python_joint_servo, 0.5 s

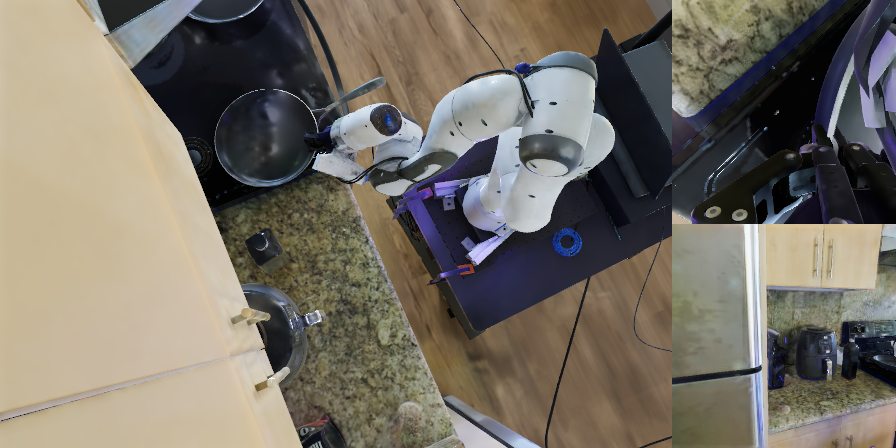R joints -25 -7 -17 -159 -3 183 86, 385 -330 58, 40 -31 -86, 69 -52 50, 5. Camera 540 116 1469, -8 -17 -98, -90 44 0
arm.servo_j([-0.433, -0.114, -0.299, -2.774, -0.055, 3.194, 1.508])
arm.gripper.move(0.005)

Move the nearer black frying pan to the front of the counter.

arm.servo_j([-0.379, -0.173, -0.348, -2.778, -0.053, 3.189, 1.482])
arm.gripper.move(0.000)
